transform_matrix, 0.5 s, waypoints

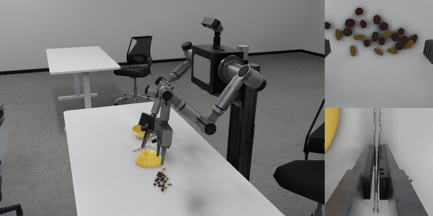R 473 70 31, 39 15 -91, 34 -94 -1, 5. L 489 399 123, 11 1 -99, -11 -99 -2, 80. Camera 940 1680 869, -32 -88 -34, -94 34 0
right matrix: 0.856 0.335 0.395 0.473 0.301 -0.942 0.148 0.070 0.421 -0.007 -0.907 0.031; gripper: 0.005
left matrix: 0.988 -0.108 0.109 0.489 -0.110 -0.994 0.006 0.399 0.108 -0.018 -0.994 0.123; gripper: 0.080

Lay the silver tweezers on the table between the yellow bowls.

right matrix: 0.855 0.335 0.395 0.473 0.302 -0.942 0.146 0.069 0.421 -0.006 -0.907 0.020; gripper: 0.025
left matrix: 0.988 -0.109 0.110 0.489 -0.110 -0.994 0.007 0.399 0.108 -0.019 -0.994 0.123
